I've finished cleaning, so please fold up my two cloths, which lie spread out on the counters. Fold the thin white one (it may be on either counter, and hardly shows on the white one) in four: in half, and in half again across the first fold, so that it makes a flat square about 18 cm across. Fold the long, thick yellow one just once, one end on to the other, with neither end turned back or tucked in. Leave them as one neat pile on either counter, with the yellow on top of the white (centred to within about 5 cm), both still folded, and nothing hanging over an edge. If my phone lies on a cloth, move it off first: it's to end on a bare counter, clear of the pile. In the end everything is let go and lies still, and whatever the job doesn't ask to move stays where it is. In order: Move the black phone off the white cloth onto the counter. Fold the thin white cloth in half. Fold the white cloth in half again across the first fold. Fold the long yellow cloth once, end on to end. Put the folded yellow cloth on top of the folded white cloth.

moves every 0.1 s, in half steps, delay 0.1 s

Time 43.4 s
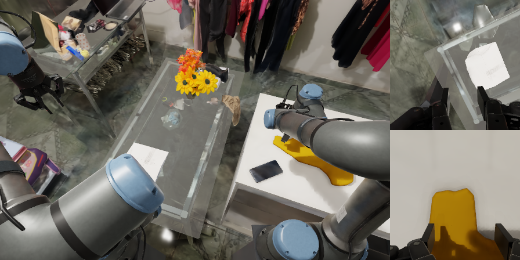C556 R612728396500600500553500585070 L387630364500600500565500576036

R499504502
R496506501
R497506503
R496508501
R499508502
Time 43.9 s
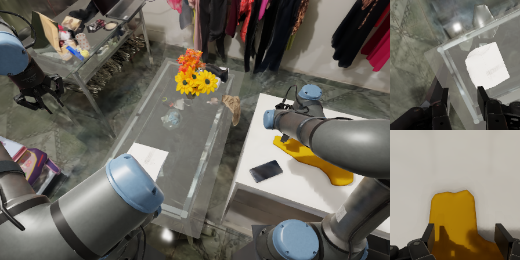C556 R612728396500600500553500585070 L387630364500600500565500576036

R499508502
R499508502
R499504502
R498506501500502500500
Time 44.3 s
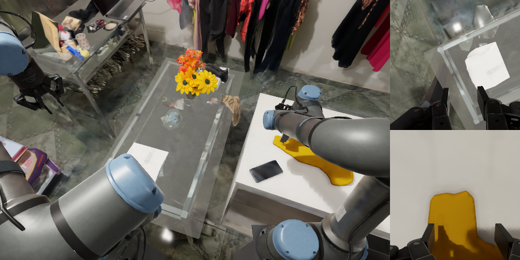C556 R612729397500600500553500585070 L387630364500600500565500576036

R498506501
R496508501
R497506503
R499508502
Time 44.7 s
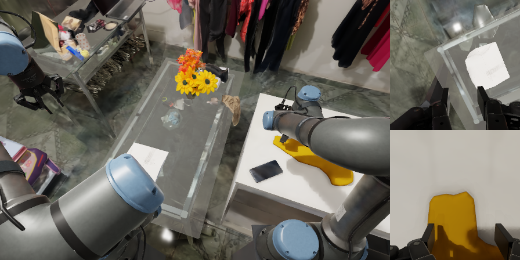C556 R612730397500600500554500584070 L387630364500600500565500576036

R499508502
R499506502
R498504501
R498506501
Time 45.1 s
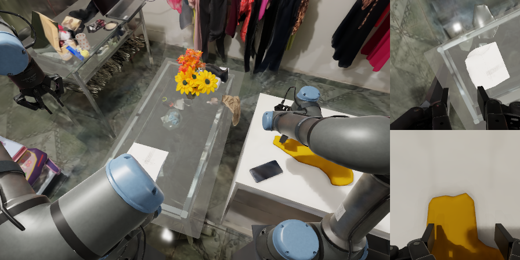C556 R612731397500600500554500584070 L387630364500600500565500576036

R498508501
R499508502
R499506502
R499506502
R499506502
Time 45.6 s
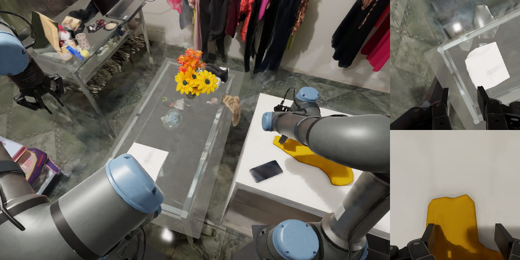C556 R611732397500600500554500584070 L387630364500600500565500576036

R499506502
R498504501
R498504501
R498506501
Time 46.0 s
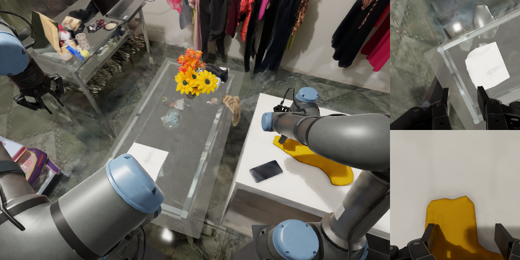C556 R611733397500600500554500584070 L387630364500600500565500576036

R498506501
R500506500
R500506500
R500506500
